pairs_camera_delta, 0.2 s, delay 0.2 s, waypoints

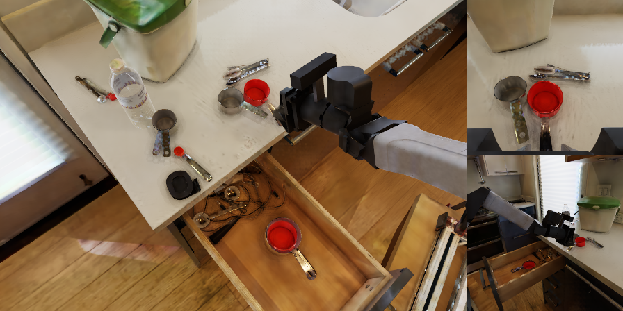R 114 -103 693, -57 -42 71, 78 -55 31, 38. Camera 615, 1 -45 -89

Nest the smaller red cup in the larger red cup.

position x=+0 y=-2 z=+2 rotation rx=+0.8 ry=+0.3 rz=-0.3
